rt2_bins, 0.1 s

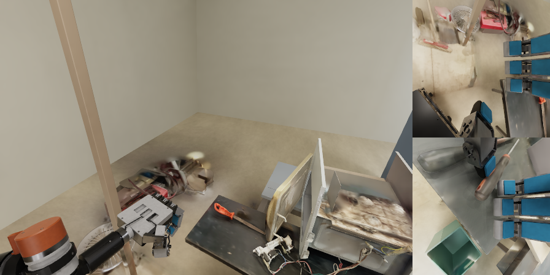R 385 -689 20, 1 3 -100, -99 16 0, 8, tips -98 -70 133, -89 -96 125, -56 -99 109, -31 -114 104. L 534 130 113, 5 9 -99, 100 -2 5, 41, tips -100 64 136, -102 120 137, -74 133 135, -44 142 127. Base. Camera 117 0 675, 90 1 -43, 1 -100 1

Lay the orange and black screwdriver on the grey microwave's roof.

0 128 128 133 128 128 128 243 128 128 128 128 128 128 128 128 128 128 128 128 128 128 128 128 128 128 183 128 128 128 128 128 128 128 128 128 128 128 128 128 128 128
